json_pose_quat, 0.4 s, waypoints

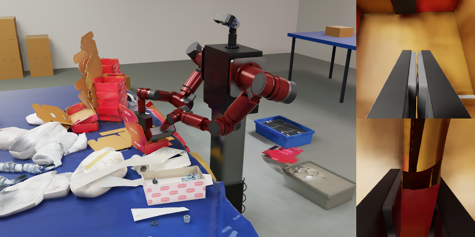R 411 -273 27, 0 0 -100, -29 96 0, 12. L 374 -165 50, 14 -71 -69, -98 -19 0, 1. Camera 903 1675 877, -32 -88 -34, -94 34 0
{"right": {"position": [0.411, -0.273, 0.027], "rotation": [0.000, -0.147, 0.989, 0.002], "gripper": 0.012}, "left": {"position": [0.374, -0.165, 0.050], "rotation": [0.248, 0.710, -0.586, 0.302], "gripper": 0.001}}

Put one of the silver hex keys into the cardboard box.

{"right": {"position": [0.411, -0.274, 0.027], "gripper": 0.011}, "left": {"position": [0.378, -0.172, 0.038], "rotation": [0.250, 0.705, -0.592, 0.300], "gripper": 0.000}}
